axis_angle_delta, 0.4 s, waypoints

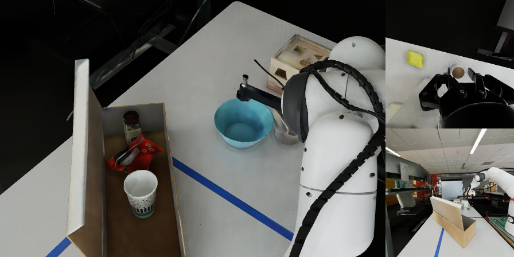R 136 -647 35, -9 0 -100, -21 98 1, 57. Camera 3 344 1132, 39 -53 -76, -80 -59 0

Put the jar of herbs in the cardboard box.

position: 0.0 -0.5 -0.3; rotation: -0.91 -0.01 0.41 0.5; gripper: 5.7
